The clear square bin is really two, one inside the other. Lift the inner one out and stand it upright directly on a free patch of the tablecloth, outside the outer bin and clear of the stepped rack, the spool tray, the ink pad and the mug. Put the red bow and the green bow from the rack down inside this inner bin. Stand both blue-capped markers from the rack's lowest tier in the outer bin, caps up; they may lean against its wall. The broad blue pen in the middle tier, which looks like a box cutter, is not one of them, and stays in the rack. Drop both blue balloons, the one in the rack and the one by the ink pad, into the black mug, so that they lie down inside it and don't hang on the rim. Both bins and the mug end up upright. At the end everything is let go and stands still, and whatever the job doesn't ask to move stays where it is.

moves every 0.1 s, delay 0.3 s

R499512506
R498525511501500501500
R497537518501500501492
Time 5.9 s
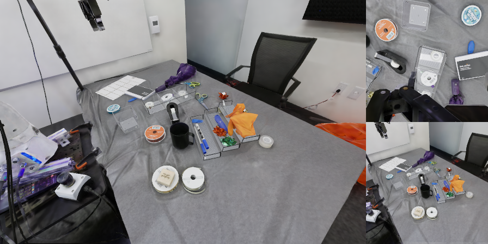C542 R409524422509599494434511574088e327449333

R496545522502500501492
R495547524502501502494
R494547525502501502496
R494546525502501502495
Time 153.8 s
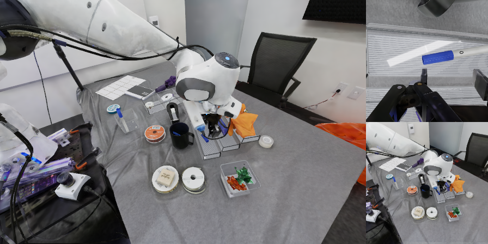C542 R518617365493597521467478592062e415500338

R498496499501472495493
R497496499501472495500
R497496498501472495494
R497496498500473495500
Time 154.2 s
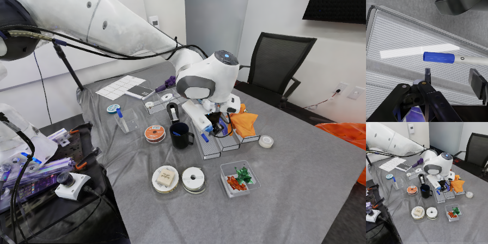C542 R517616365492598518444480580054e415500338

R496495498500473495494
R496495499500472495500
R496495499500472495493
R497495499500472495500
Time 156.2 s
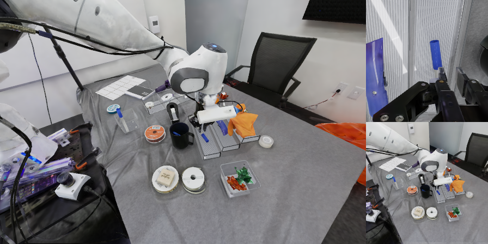C542 R511615364493600506403495476020e412494334

R511514503503498495500
R511512502502499496500
R511509502502499496500
R512506502502499496500
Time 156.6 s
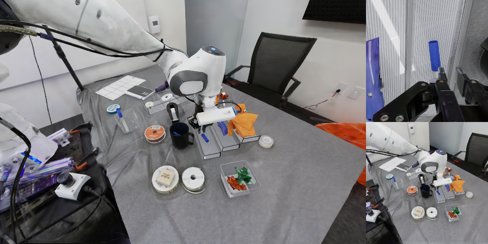C542 R511617364494600506403495475020e413495333

R512505502502499496500
R512504502502499496500
R512504502502499496500
R511504502502499496500
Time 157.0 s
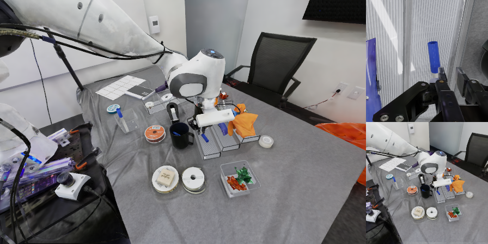C542 R510618364493600506403495475020e413495333

R508504502502499497500
R505502502
R503501502
R502499501
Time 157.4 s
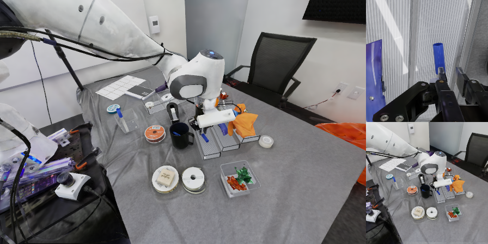C542 R513619364497600507403499474020e413496333

R501499501
hold
hold
hold
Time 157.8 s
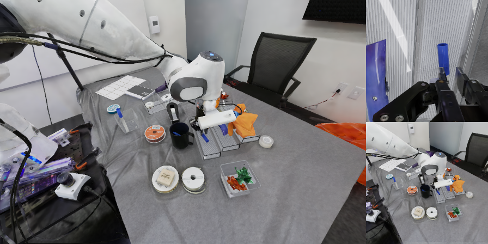C542 R514619365498600508403500474020e414497332

hold
R497502508
R496504515500499500500
R496504515
R496507516500499499500
R497508513
R497508511
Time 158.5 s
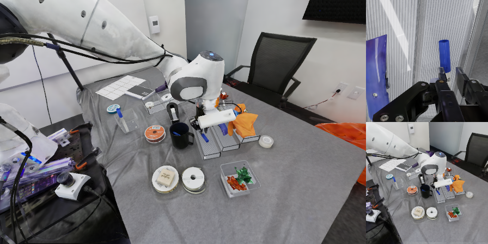C542 R513620367497600509404500473020e414497333

R497509507
R497509504
R498509502
R498510500
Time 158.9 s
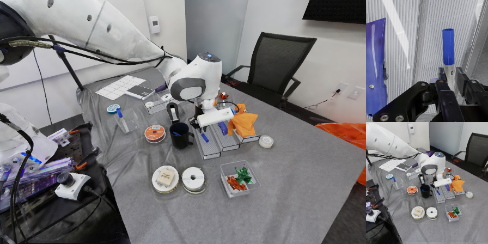C542 R513622371498600510404501471020e414499334

R499510500
R499508500
R500505499
R501503499
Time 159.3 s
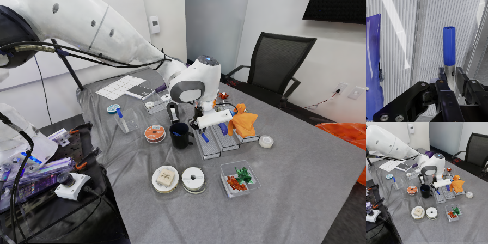C542 R512624371497599510404501471020e415500334

hold
hold
hold
hold
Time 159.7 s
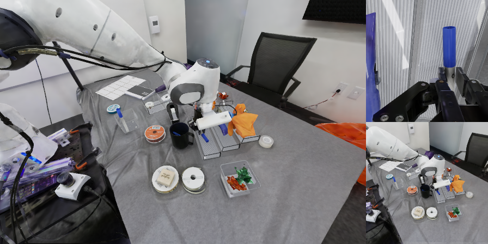C542 R512626371498599510404501471020e415501334

hold
hold
hold
hold
R500499499499500499480
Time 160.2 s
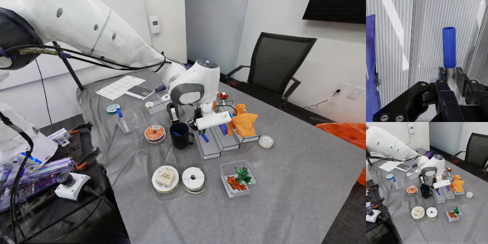C542 R512626371498600510404501472020e415501334

R500499499499499499480
R499499499499499500483
R498499499500500500487
R498499499500500500487
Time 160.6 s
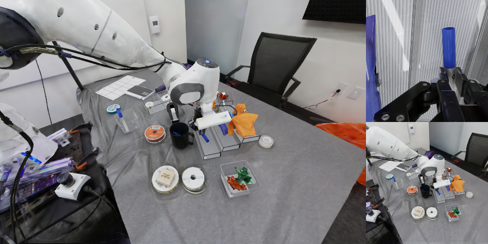C542 R513626371499600509404501472014e415501335

R498499499500500500487
R497499499
R497499499
R497499500
R497499500
R497498500
R498498500
R498499500
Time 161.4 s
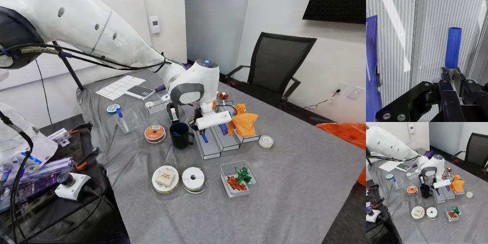C542 R513626371499600509404502472013e415501335

hold
hold
hold
hold
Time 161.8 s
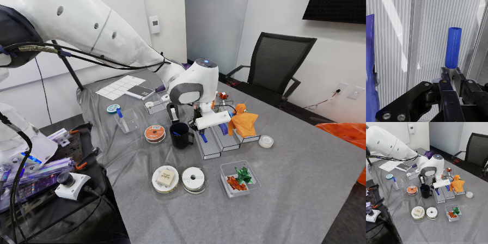C542 R512626371499600508404501472013e415500335

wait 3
R501486499
R501472498
R499454497
R494442498
R480432503500499503490
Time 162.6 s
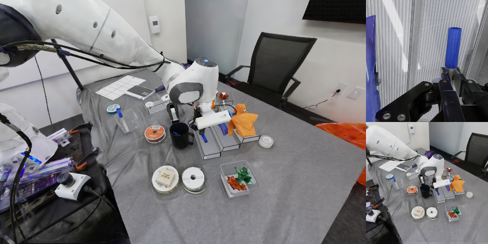C542 R513624371500600508404502472013e414498335

R469427508499499503490
R457440510494498501490
R449454511490498499490
R446468509487498498490
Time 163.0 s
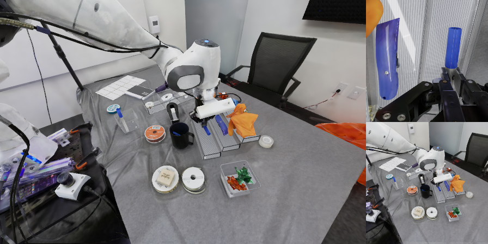C542 R513607370502600508404505472013e409488335

R445479508483497496490
R447485506480497493490
R458490504483497493490
R458489504483497492490
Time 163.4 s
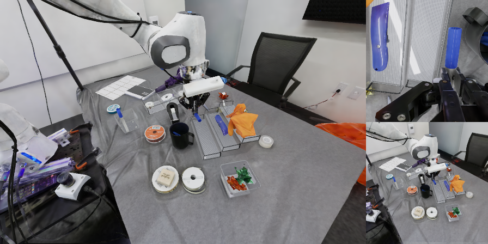C542 R500595374504600497405503470013e399475338

R459488504482496491490
R467488502485497492490
R465487505484497491490
R463486506482496491490
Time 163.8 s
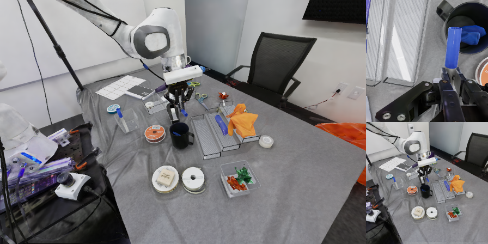C542 R487593375511597479406504466013e390466344

R470487503485497492490
R466486504483497492490
R464483503480497491490
R472484501483498493490
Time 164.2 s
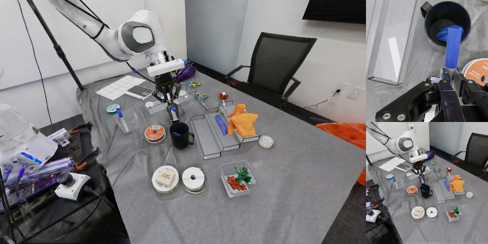C542 R476591378521591465408506462013e382461349

R469484504482498492490
R467482504480497491490
R474484503483498492490
R470483507482497491490
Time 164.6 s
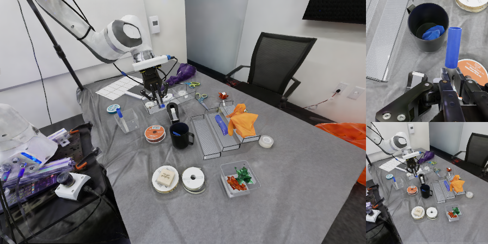C542 R465589379528583452409506458013e376459353

R468482508481497490490
R475483507483497492490
R471483510482497491490
R469481510481496490490
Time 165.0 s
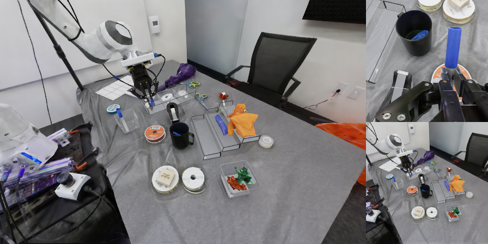C542 R455587379535572439411505455013e372457356

R475483509484497491490
R471485512483496491490
R470486513481496491490
R474488513483497492490
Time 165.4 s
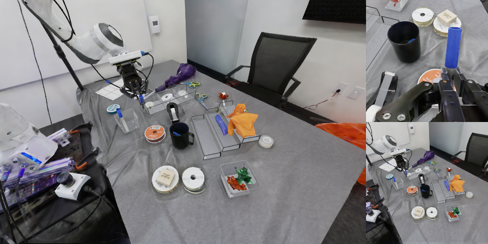C542 R444584381542558430413504451013e369457361

R475491515484497492490
R478492514486497493490
R481493513487498494490
R484493513489498494490
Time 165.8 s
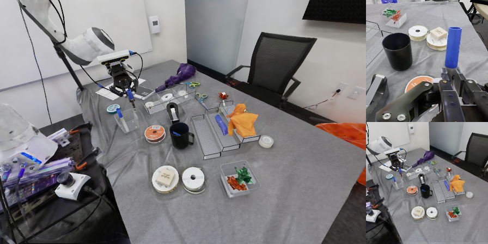C542 R434580382548543423415503448013e368459365

R489494512491499495490
R493499512493499496490
R496502511495500497490
R498505511496500498490
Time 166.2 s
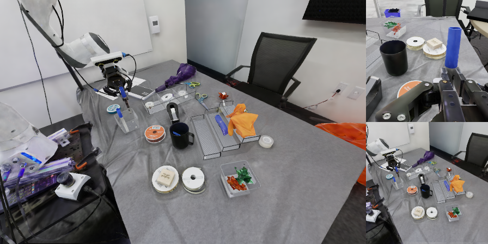C542 R428579382552532421416501446013e368461370

R499505512496500498490
R500506513496500498490
R500506513495500497490
R501504514496500498490
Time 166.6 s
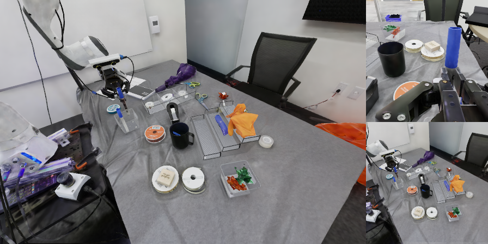C542 R426581382552529420416501445013e369462372

R502502514497500498490
R504499514497500498490
R505497513498500498490
R505496513
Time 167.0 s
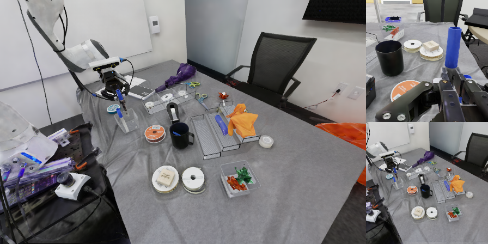C542 R424583382553528420416500445013e371464374

R504496513
R503498511
R502500508
R501501504
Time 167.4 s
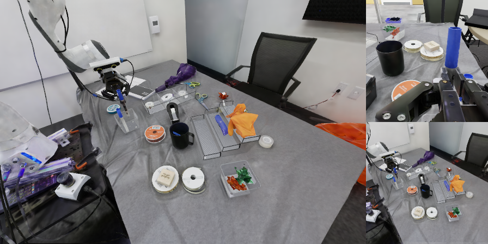C542 R425582383553526419416501445013e372465375

hold
hold
hold
R499498499
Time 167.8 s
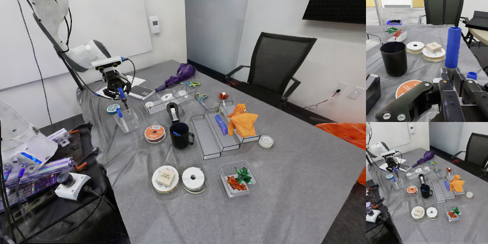C542 R426583386553525419416501445013e373466376

R500498499
R500498499
R500498498
R500498498
R500498498
R500498498
R500498498
R500499498
R499499498
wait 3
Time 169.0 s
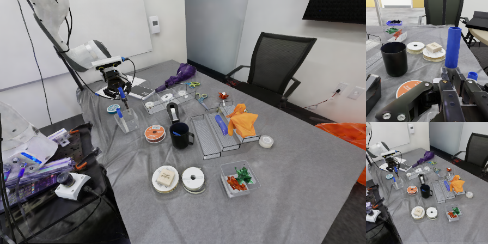C542 R426582386553525419416501445013e373466376

hold
hold
hold
hold
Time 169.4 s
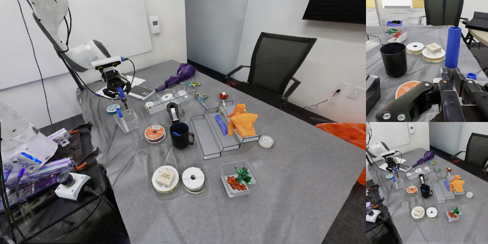C542 R426582385553525419416501445013e373466376

R502515499
R503527497
R503527498
R504535497
R505537497
R506537498
R506532500
R506529501
